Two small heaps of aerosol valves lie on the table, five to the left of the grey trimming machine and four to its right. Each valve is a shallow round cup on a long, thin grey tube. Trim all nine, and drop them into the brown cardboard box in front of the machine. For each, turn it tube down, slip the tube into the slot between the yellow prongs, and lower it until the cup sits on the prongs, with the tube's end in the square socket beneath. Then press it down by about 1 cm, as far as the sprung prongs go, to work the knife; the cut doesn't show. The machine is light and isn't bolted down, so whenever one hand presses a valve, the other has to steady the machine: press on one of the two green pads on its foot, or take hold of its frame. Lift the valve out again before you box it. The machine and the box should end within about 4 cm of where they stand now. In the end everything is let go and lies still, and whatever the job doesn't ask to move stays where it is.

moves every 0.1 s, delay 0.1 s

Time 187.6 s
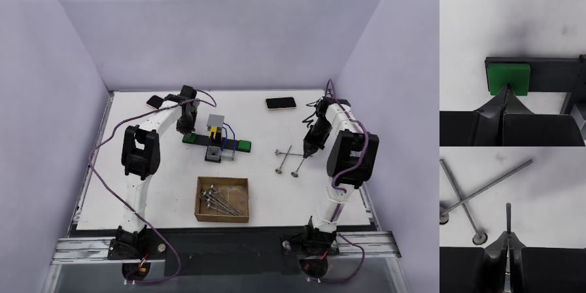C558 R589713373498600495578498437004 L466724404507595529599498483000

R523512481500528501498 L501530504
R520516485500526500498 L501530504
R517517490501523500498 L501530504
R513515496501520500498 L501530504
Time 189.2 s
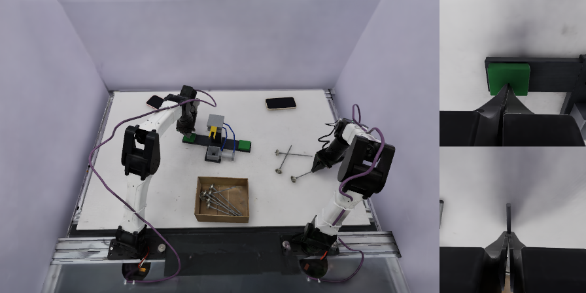C558 R599725364494600495538498407005 L466724404507595529599498483000

R503502500499503500519 L501530504
R503502499 L501530504
R502502499 L501530504
R502501499 L501530504
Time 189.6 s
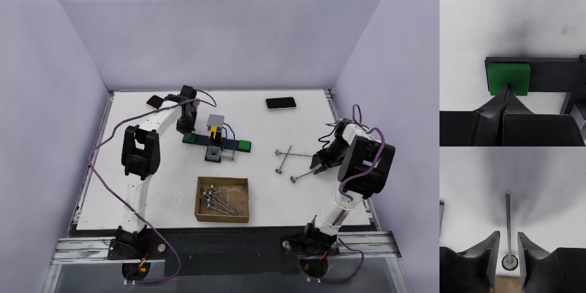C558 R600725364494600495536498407025 L466724404507595529599498483000

L501530504
L501530504
L501530504
L501530504
L501530504
L501530504
L501530504
L501530504
L501530504
L501530504
L501530504
R498494503501495500500 L501530504
R497487505501490500500 L501530504
R491478511502483499506 L501530504
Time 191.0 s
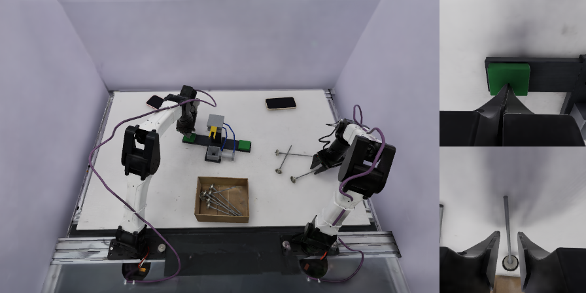C558 R600725365494600495535498406025 L466724404507595529599498483000

R485471516502476499506 L501530504
R477471518501472499509 L501530504
R473473517499470499505 L501530504
R473478515498470499508 L501530504
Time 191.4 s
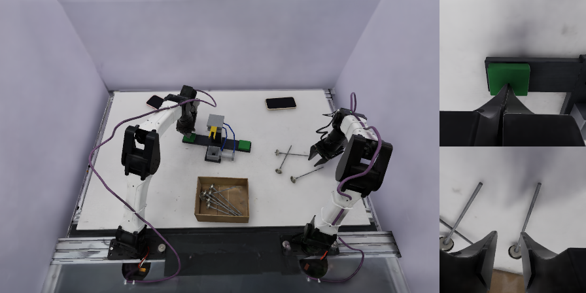C558 R596717371496600500552502415033 L466724404507595529599498483000

R474480515497470498505 L501530504
R475482515497470498507 L501530504
R475483517498470497500 L501530504
R476485517498470497507 L501530504
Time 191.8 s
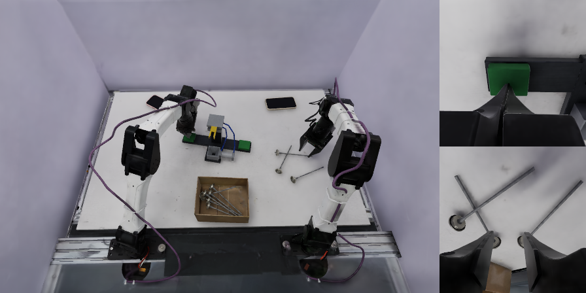C558 R588711379496600500573503432041 L466724404507595529599498483000

R476487517498470496505 L501530504
R484491509498477497500 L501530504
R486494507498479497505 L501530504
R488495506498481497500 L501530504
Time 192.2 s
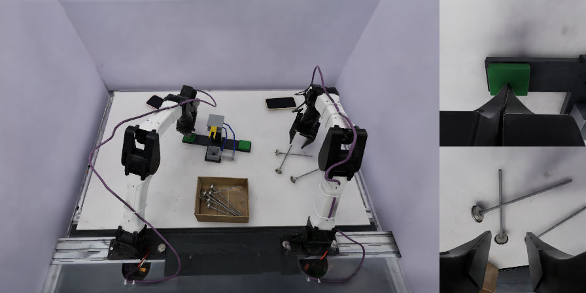C558 R579708385497600501588503452047 L466724404507595529599498483000

R489494510499481497500 L501530504
R491496508499485497500 L501530504
R490500503499485497500 L501530504
R492502501499487497500 L501530504
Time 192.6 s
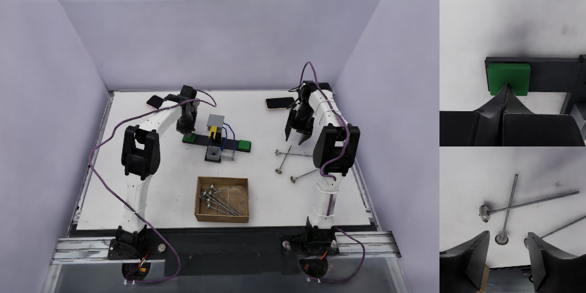C558 R576708389498600500594502465050 L466724404507595529599498483000

R494502503499488497500 L501530504
R495503505500488497500 L501530504
R495503506500489497500 L501530504
R494503504500489497500 L501530504
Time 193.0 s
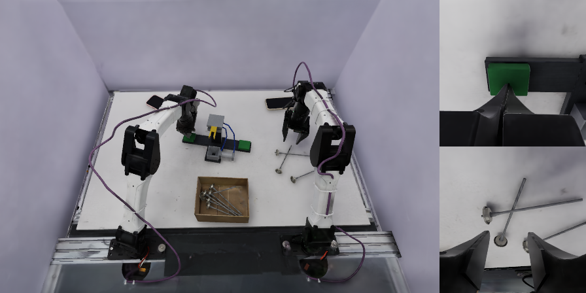C558 R574709390498600500596502472050 L466724404507595529599498483000

R494502506501489497500 L501530504
R496500504501491497500 L501530504
R498499503501493498500 L501530504
R499498502501495498500 L501530504
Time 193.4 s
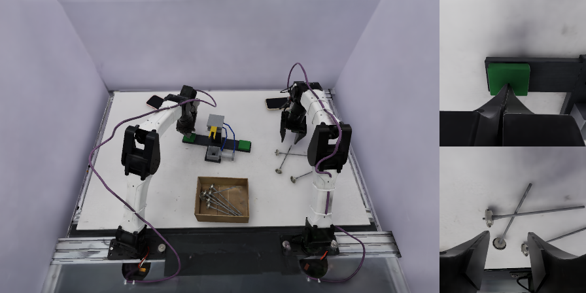C558 R573711390499600499598501479050 L466724404507595529599498483000

R500497502501496498500 L501530504
R499497502501496498500 L501530504
R499497502501496498500 L501530504
R499498501501497498500 L501530504
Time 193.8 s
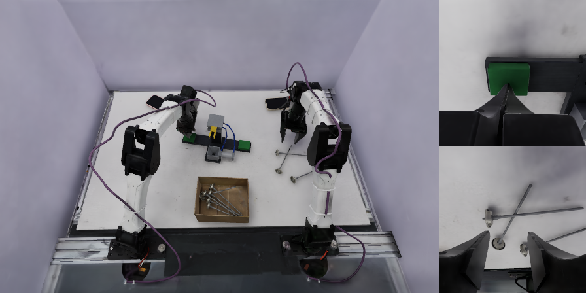C558 R573711391499600500598501480050 L466724404507595529599498483000

L501530504
L501530504
L501530504
L501530504
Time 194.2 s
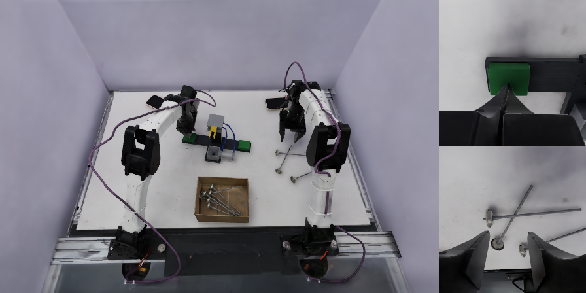C558 R573710391501600501599499483050 L466724404507595529599498483000

L501530504
R500499498500496500500 L501530504
R499498498500491501500 L501530504
R497496497500483501500 L501530504
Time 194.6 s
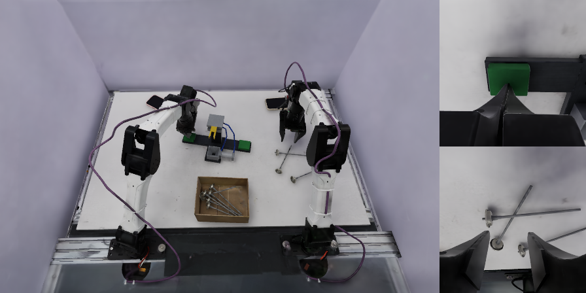C558 R573710391501600501599499485050 L466724404507595529599498483000

R494495495501477501500 L501530504
R492494495501473502500 L501530504
R491493494501471502500 L501530504
R492492492501470502500 L501530504
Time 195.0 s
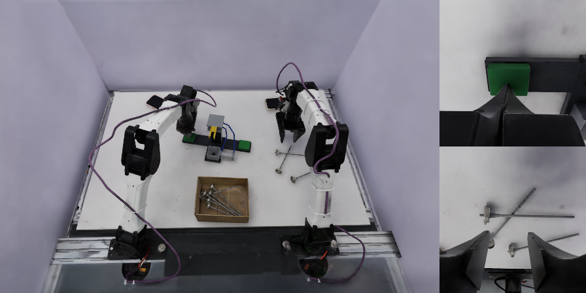C558 R572711390501600501600499508050 L466724404507595529599498483000

R493491491502470503500 L501530504
R492489491502470503500 L501530504
R491485493504470504500 L501530504
R490483497506470504500 L501530504
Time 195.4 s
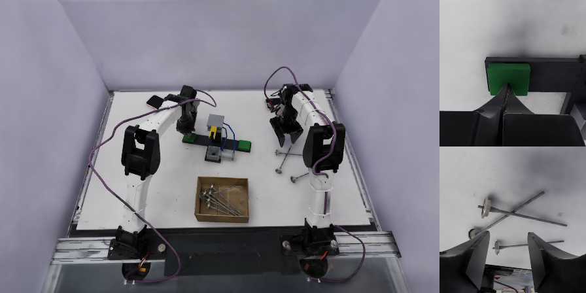C558 R571712387501600497594500535050 L466724404507595529599498483000

R490485496506470505500 L501530504
R489487496506470505500 L501530504
R489489497505470505500 L501530504
R488490497505470506500 L501530504
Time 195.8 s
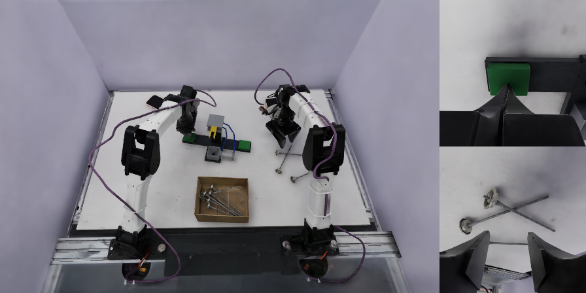C558 R570710385500600498580501560050 L466724404507595529599498483000

R488491498505470506500 L501530504
R488492497505470506500 L501530504
R488492497505470506500 L501530504
R488493498505470507500 L501530504
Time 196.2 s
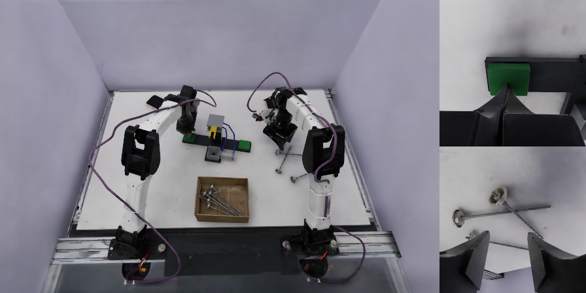C558 R569711384499600498563503578050 L466724404507595529599498483000

R488495498505470507500 L501530504
R488496498505470507500 L501530504
R489497498505469507500 L501530504
R489497500505469507500 L501530504
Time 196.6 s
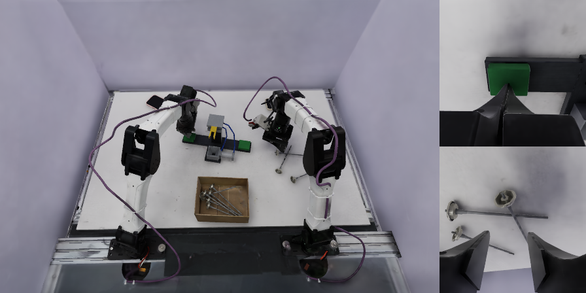C558 R568712383497600497539504592050 L466724404507595529599498483000

R489498500505469507500 L501530504
R491496501505478506500 L501530504
R491494500504486506500 L501530504
R492492501504493506500 L501530504
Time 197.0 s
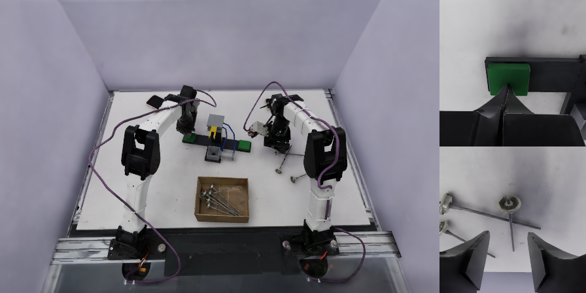C558 R568714383495600496514504599050 L466724404507595529599498483000

R492491500504496506500 L501530504
R492491499503498505500 L501530504
R493491498503499505500 L501530504
R494491498503499504500 L501530504
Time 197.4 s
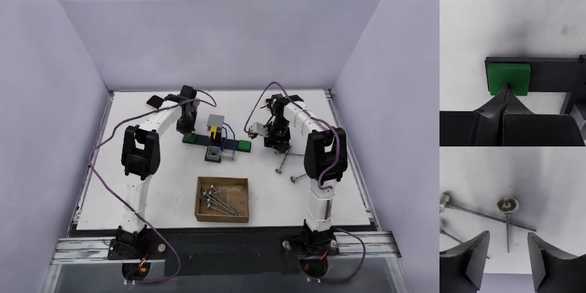C558 R567714383494600498510503599050 L466724404507595529599498483000

R495495498502500503500 L501530504
R497499499 L501530504
R498503500 L501530504
R500504500 L501530504
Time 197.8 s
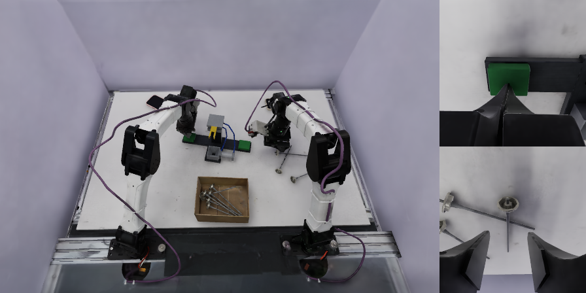C558 R566711383490600501509500600050 L466724404507595529599498483000

R501504499 L501530504
R501504499 L501530504
R501503499 L501530504
R501503500 L501530504
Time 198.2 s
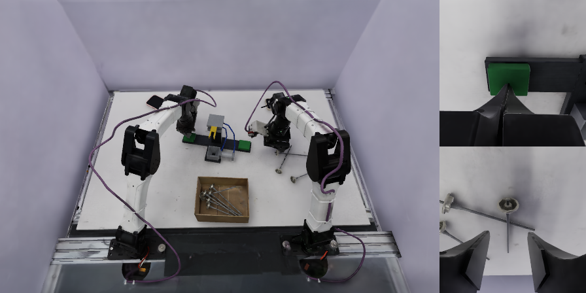C558 R566711383490600501509500600050 L466724404507595529599498483000

R501502500 L501530504
R501502500 L501530504
R501502500 L501530504
R501502500 L501530504
R501502500 L501530504
L501530504
R501502500 L501530504
L501530504
L501530504
L501530504
L501530504
L501530504
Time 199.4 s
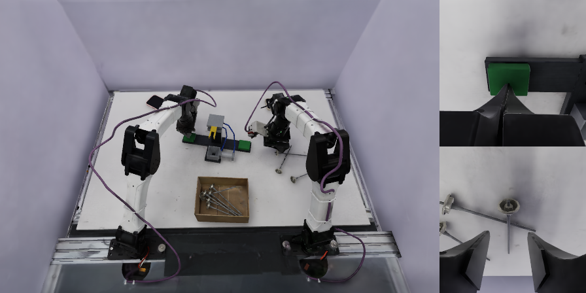C558 R566712383490600500509501600050 L466724404507595529599498483000

L501530504
R498509500 L501530504
R496517499 L501530504
R497518499 L501530504
R497521499 L501530504
R498519501 L501530504
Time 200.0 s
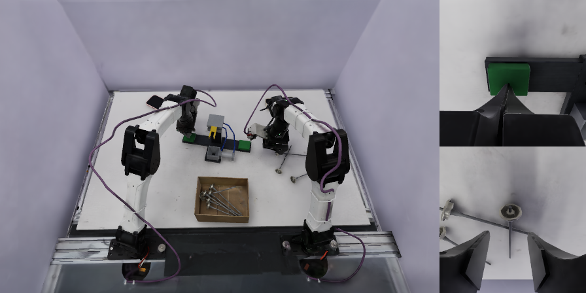C558 R565715382490600499510502600050 L466724404507595529599498483000

R499518502 L501530504
R499517501 L501530504
R499515502 L501530504
R499513501 L501530504
